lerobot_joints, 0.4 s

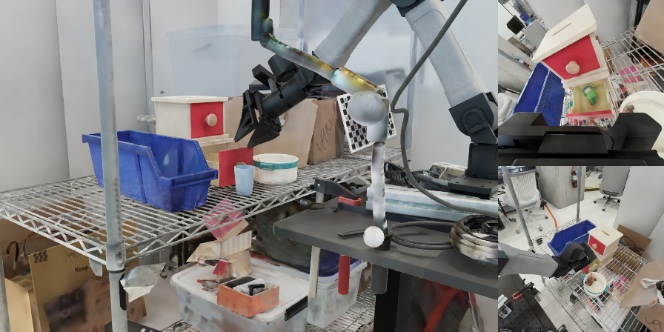R joints 2 120 71 15 -13 23, 529 69 120, 80 24 -55, -3 -90 -44, 47. Camera -223 885 283, 66 -73 -20, -74 -67 0
{"j1.pos": 1.6, "j2.pos": 120.3, "j3.pos": 70.9, "j4.pos": 15.2, "j5.pos": -12.6, "j6.pos": 23.1, "grip.pos": 63}

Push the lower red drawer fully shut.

{"j1.pos": 0.9, "j2.pos": 124.8, "j3.pos": 72.7, "j4.pos": 17.2, "j5.pos": -16.4, "j6.pos": 24.9, "grip.pos": 63}
